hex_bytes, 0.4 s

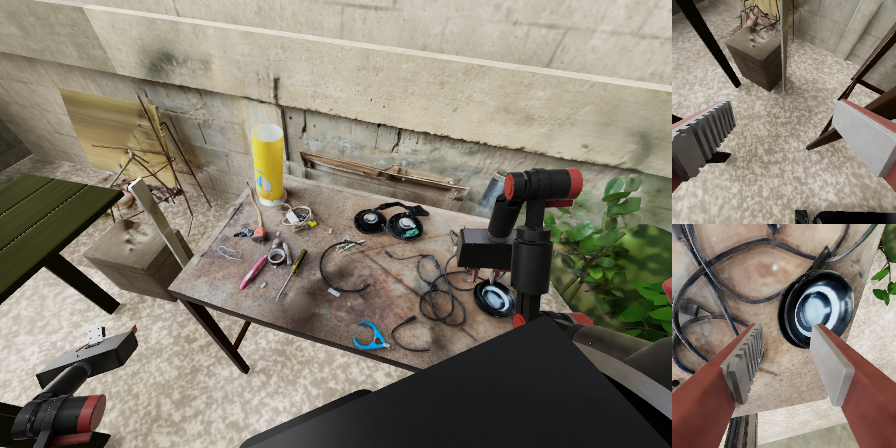R 381 589 364, 21 98 -3, 96 -21 -20, 33. L -559 730 268, -29 66 69, 93 1 38, 70. Base. Head -20 48. Camera 684, 1 74 68, 100 -2 0

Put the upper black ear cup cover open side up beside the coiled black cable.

7EB80C8F38078108028B08008008008008008000008018017FD800800
